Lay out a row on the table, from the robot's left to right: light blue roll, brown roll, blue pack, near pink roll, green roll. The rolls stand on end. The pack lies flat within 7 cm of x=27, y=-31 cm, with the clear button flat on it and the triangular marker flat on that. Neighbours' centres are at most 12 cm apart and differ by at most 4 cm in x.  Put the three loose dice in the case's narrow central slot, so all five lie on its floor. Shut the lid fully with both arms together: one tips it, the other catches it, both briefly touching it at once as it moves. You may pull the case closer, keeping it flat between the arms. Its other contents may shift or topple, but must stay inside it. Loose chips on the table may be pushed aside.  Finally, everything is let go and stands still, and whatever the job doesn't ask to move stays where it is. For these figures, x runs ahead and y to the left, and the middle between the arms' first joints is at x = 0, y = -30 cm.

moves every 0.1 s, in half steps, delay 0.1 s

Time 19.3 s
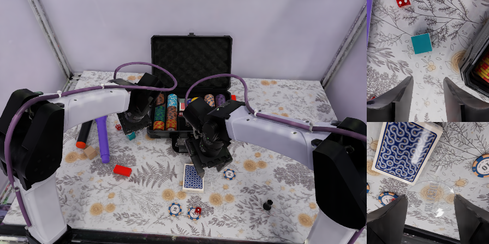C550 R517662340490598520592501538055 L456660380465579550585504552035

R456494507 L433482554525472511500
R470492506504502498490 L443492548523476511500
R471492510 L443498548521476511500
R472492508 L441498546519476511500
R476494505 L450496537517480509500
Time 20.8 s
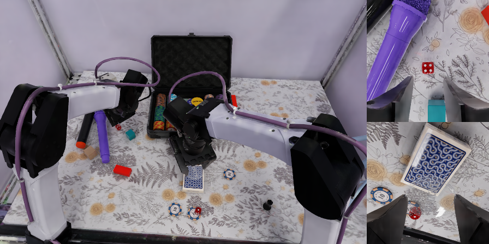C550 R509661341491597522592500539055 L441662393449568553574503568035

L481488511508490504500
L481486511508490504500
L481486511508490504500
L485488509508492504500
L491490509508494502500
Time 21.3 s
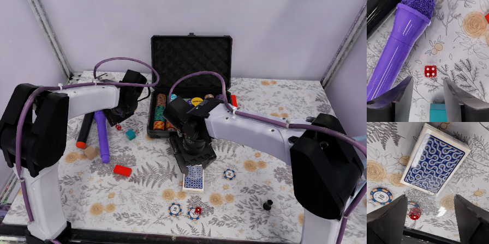C550 R509661341491597522592500539055 L439662393446567552572503570035

L498492508506496502500
L500494506
L502496504
L504498502
L504498502
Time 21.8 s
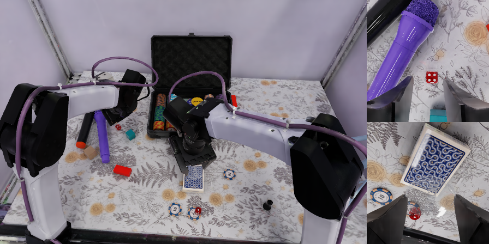C550 R509661341491597522592500539055 L438661394444565552570502571035

L504498502
L504498502
L504498502
hold
hold
hold
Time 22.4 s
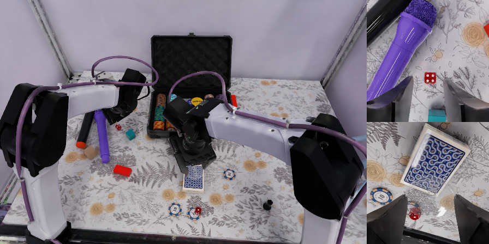C550 R509661341491597522592500539055 L438661394445564553570502571035

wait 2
R498524504 L504520500
R496546508 L504536500
R497562510 L504550502
R498572508 L504556500
R502568504 L500554494
R502558504 L500550492
R500540506 L500542492
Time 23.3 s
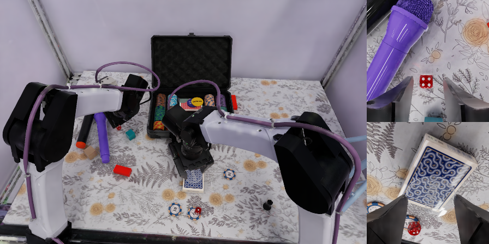C550 R508670342492597521592499539055 L439669395445565553570502571035

R502528504 L500540492
R502518502 L499532490
R506516500 L497524490
R508518498498498500517 L497518488
R510518497498498500517 L497514488
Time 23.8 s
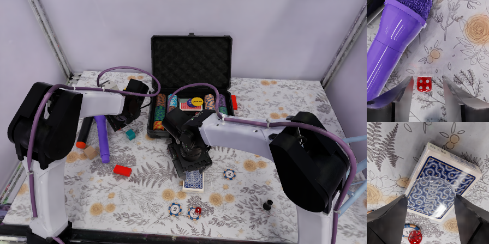C550 R507672342491597522592500539055 L439672396445564553570501571035

R508516496498498500515 L497514486496502500494
R504508498 L497514486496502500494
R502478500 L497512488496502500492
R502452500 L500506494
R519430513 L502500498500502498470
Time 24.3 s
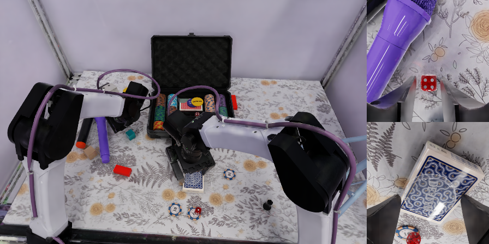C550 R508673342491597521592500540070 L438674394444565552570502571027

R536408524502502500500 L502500500500502498473
R540400534504504502500 L502498500500500498483
R557408543506506504500 L502498498500500498484
R565424546508506504500 L502498498500500498484
R575438548506504504500 L502498498500502498484
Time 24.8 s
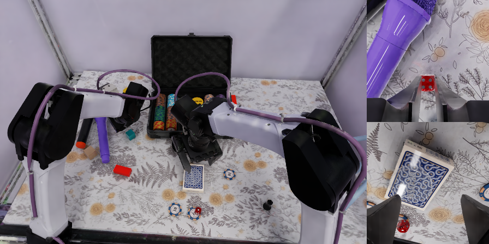C550 R515664348492597522593500537070 L438674395445565553570502571016

R556450537506502504500
R554456537506502504500
R554460539508500504500
R567462548508502506500 L502500498
R555462541508502506500
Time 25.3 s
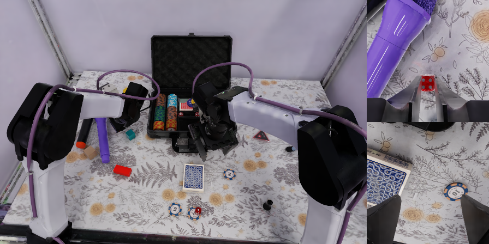C550 R527662356492597522594500533070 L438674394445565553570501571016

R557462545510504505506 L502490500
R551462547512502505506 L500480500
R559462554512502507505 L500470500
R547462549512502507500 L498470500
R551462555514502505500 L498454504
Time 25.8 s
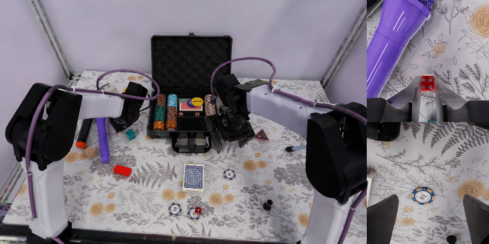C550 R541662363493597523596500528076 L439674393447567552571502570016

R548462559514502505500 L497438510
R554464569514502507500 L499422512504498504490
R544468559512502505500 L499428516506498504490
R552480561510502503500 L499424516506498504490
R550488557508502504500 L495428510504496504490
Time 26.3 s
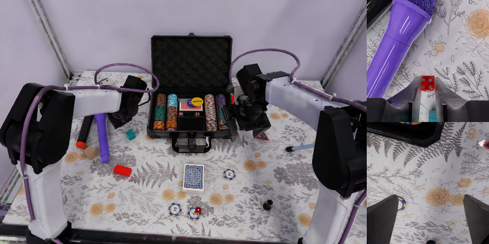C550 R552660371493596528597500525076 L439666393447567552571502570016

R558488567510502503500 L494420508504496504490
R547486555510502503500 L495428510506496504490
R550494557510502503500 L523444513506508504490
R548502557510502503500 L551460515506516504490
R544506559510502505500 L563470518506522504490
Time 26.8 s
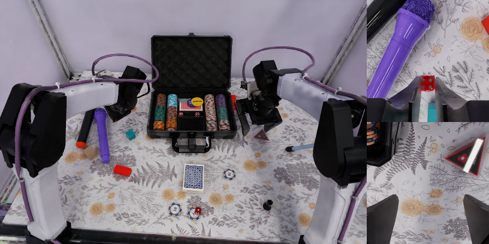C550 R562662378493595529597500523076 L441659393448567553573503568016

R541508554510502503500 L580470523506526502490
R535504546510502503500 L584474529506528502490
R523500545512500503500 L588474535508530502490
R512490539512498503500 L595482538508530502490
R506486534512498503500 L598492536506532502490
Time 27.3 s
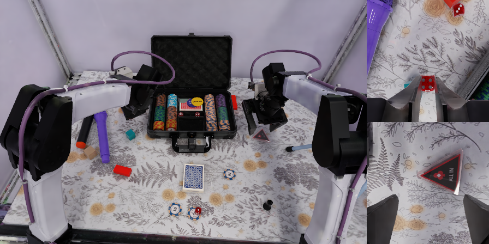C550 R569668383493595530598501521076 L457656394460567563585502553016

R502480528510500503500 L598498536504532502490
R498478526510500503500 L598496536506532502490
R499478522508500504500 L601492538506532502490
R499478522508500504500 L601490538508532500490
R499480518506500502500 L602492538506534500490
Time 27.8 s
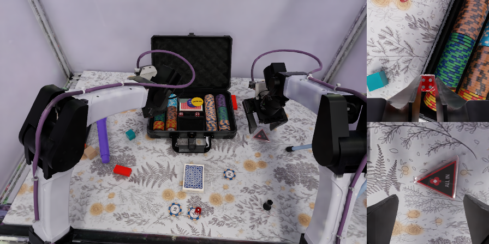C550 R569667385492594532598501521076 L476656397474567569594502533016

R501488512 L602494536506534500490
R500496504 L600494536506532500490
L574496532508524500490
R500504494 L566502528506520500490
R500504494 L556506527506518500490
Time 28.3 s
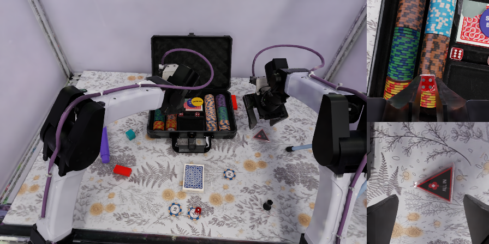C550 R569665387492593535598501521076 L491656398489568573599502514016

R500502496 L556508531508516500490
R500502496 L554510529508514500490
R500502496 L548506527508512498490
R500502496 L544502527508508498490
R500502496 L536502528510506497490
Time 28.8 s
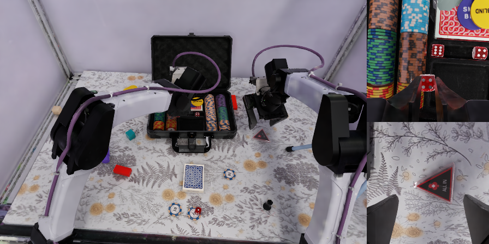C550 R569665387492593535598501521076 L498659399495568573600503504016

R500502496 L532504528510504497490
L528506526508504498490
L530508524508504498490
L530506524508504496490
L526502524508502496490
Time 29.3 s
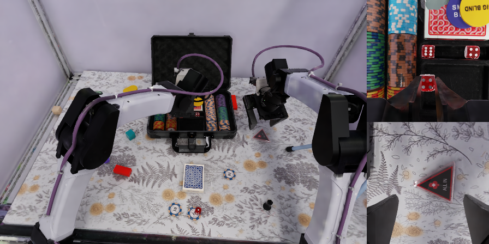C550 R569665387492594534598501521076 L500662399497568573600503501016

L522496525510500495490
L518494525510500497490
L516494525510498497490
L515496523508498498490
L513496523508498498490
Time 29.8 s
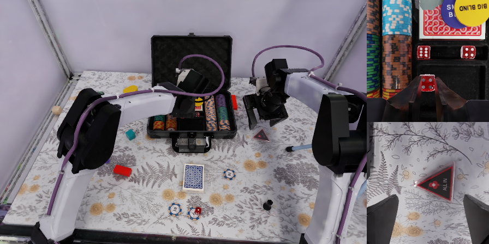C550 R569665387492594534598501521076 L502662400498568573600502500016

L511496519508498498490
L507496514506498500490
L502494508
L500494506
L496498502
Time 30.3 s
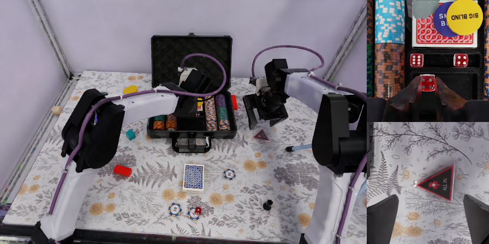C550 R569665387492594534598501521076 L504661403499566575600501500016

L494500500
L496500500
hold
hold
R502518494 L512506507
R503534490 L525512518
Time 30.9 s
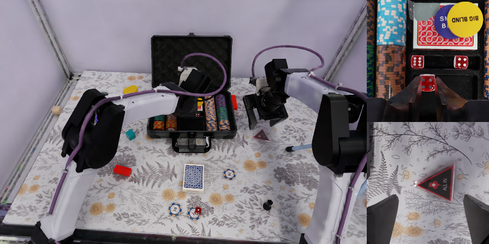C550 R569666387492594534598501521076 L504661403499565576600501501016

R505548488 L534520524498502500490
R507548492 L529532518
R506538504508498502500 L514538507494502504490
R505530512508498502500 L506536502494502504490
R505526516508500502500 L500524496494502502490
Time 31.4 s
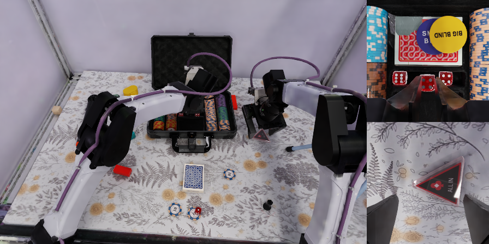C550 R570674382492595531598501522076 L509665408499564577600501500016

R503524518508500502500 L500510498
R503520512506500502500
R504514508 L502502496
R504508508 L502504494
R504506508 L502506494
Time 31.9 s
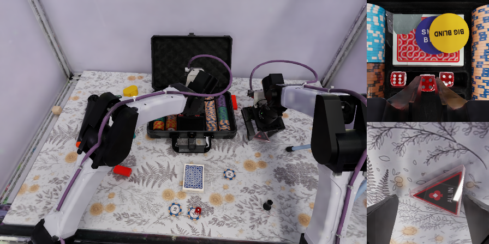C550 R570677384492594532598501522076 L509666408499564576600501500016

R504504506504500502493 L502506494
R504504504504500502493 L500506494
R502504504502500502491 L500512496
R500502504 L500518498
R498500504502500502477 L500520500
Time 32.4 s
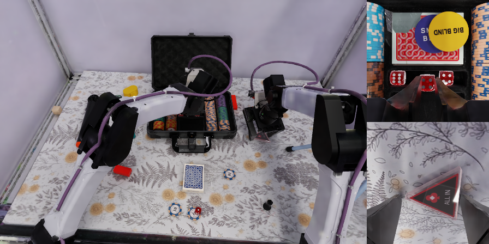C550 R571678384492594534598501522067 L510666408500565576600501500016

R496500502502500500479 L500522504
R498500500500500500485 L500524506
R498500500500500500489 L501520510
R498488500500500500489 L500518508
R498474500500500500489 L500518504
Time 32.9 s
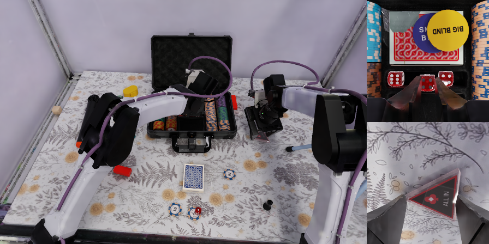C550 R570677384491594534598501522057 L510668408500565576600501499016

R498452500 L508512502
R498430500 L516504501
R498406500 L526500500
R498388504 L530498500
R495386476 L532498498
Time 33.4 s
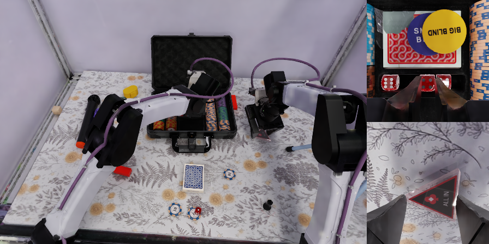C550 R570673385492594532598501522057 L512669409500566575600502498016

R491390446 L530498498
R491412444 L516498499
R487436425 L508498500
R485462415 L508498500502496496490
R482480405496504500490 L508498500502496496490
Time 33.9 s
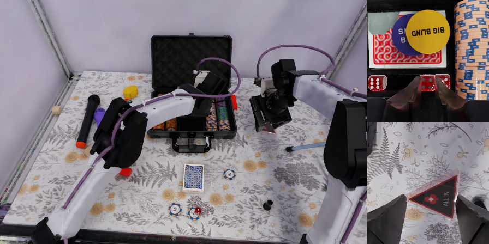C550 R570661376492594534598501522057 L515669409499566575600503498016

R476474409 L504498500502496496490
R477466415506506500490 L502500500502496496490
R481470425506506500490 L500500500
R484476427508506500490 L500500498502498496514
R486482429508508500490 L500500498502498496510
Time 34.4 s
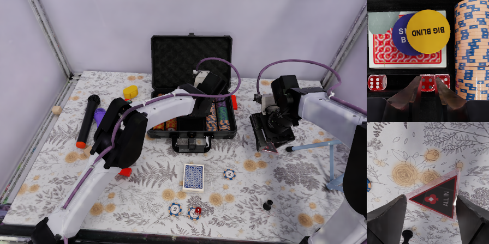C550 R567660358490594532597503523057 L515669409499566575600503498016

R486494435506508498490 L500500498502498496509
R489496449506506498490
R493492476508506498490 L498476496
R498492492506506498490 L498452492
R500486502506506498490 L480426493500492500500
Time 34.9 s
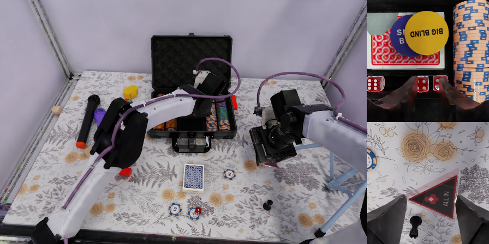C550 R565662348490594531598503522057 L516670409500566575600502499026

R500484506506506498490 L464402494500488500500
R500484504506506498490 L460392498502486498500
R500484504506506498490 L438392508506478498500
R498484504506504498490 L417400519508470498500
R498486502 L397414526508462498500
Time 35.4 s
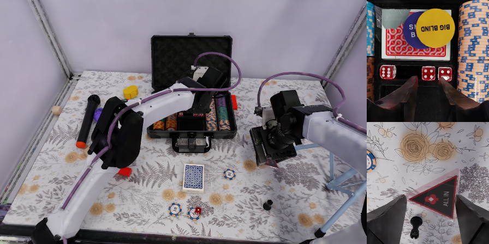C550 R565661348492594533598502520057 L512662407495568573600503504026

R500492502 L382430531508458500500
R500496502 L378442530508456500500
L383448523506458500500
L385456517506460502509
L383462515504460502509
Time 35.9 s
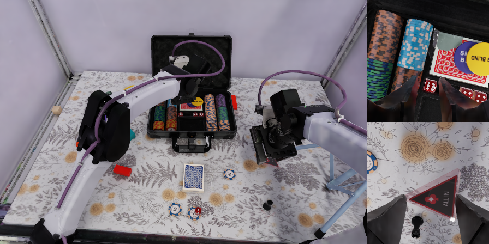C550 R565660348493594534598501519057 L494657413480567571596501526027

L385466513504460504507
L383464515504458504500
L379464515504458504500
L385462513504460504500
L385464515506460504500
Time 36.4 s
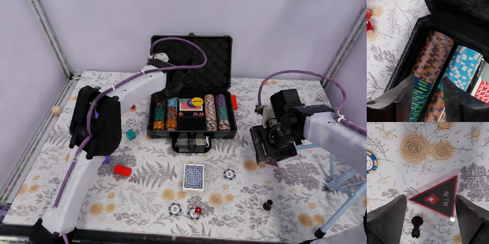C550 R565660348493594534598501519057 L476658416464568564588503547034

L385466517506458504500
L389468519508460504500
L399480516506464504500
L411502511502468506500
L426514505500474506500
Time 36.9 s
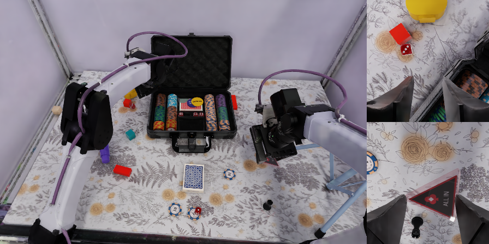C550 R565659349492593535598501519057 L459656420452566558577500564034

L440518504498478506500
L450518503498482506500
L454520501496486508500
L456516501498486508500
L458512501498488508500
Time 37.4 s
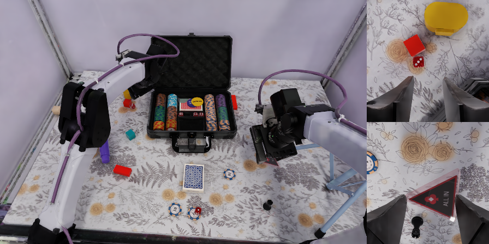C550 R565659348493593535598501519057 L454659421448567554572499570034

L458514501498488508500
L458518501496488508500
L456522501496488508500
L462520500496490508500
L466514498496492508500
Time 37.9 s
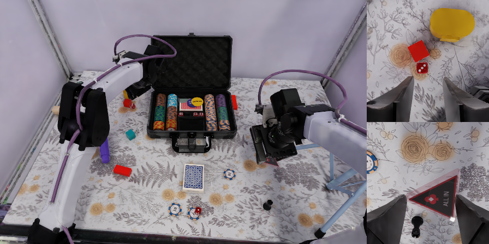C550 R565660348493594534598501519057 L451660421447567552569499572034

L472510498498492508500
L474508498498494508500
L474508498498494508500
L474508498496494508500
L476508497496494508500
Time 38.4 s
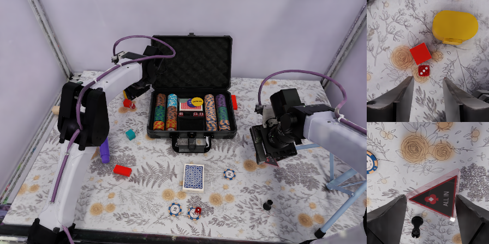C550 R565660348493594534598501519057 L450660422445566552568499573034

L482508497496496506500
L490504497
L498496498
L502492498
L504492500
